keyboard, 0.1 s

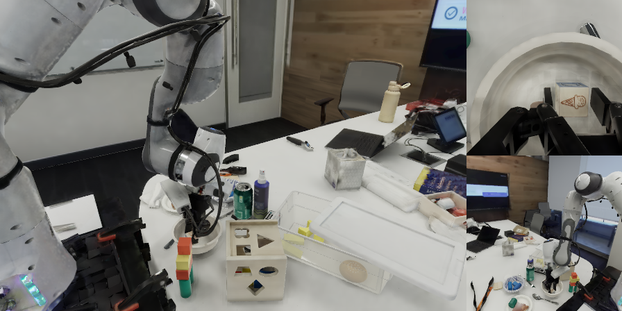R -132 603 673, -23 97 -9, -52 -4 85, 45. Camera 636, 0 44 90, 100 1 0

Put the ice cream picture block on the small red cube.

> x4
